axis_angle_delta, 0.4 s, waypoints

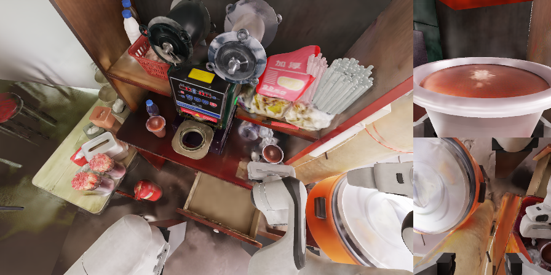R 277 -391 511, 17 -14 -98, 1 99 -14, 45. L 410 -184 242, 97 1 -25, 0 -100 -2, 71. Camera 138 82 991, 42 4 -91, 11 -99 0

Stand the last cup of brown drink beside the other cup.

right position: 0.0 0.0 0.0; rotation: -0.05 0.57 0.82 0.1; gripper: 4.6
left position: -3.3 9.0 15.3; rotation: -0.13 -0.12 0.98 4.2; gripper: 6.9
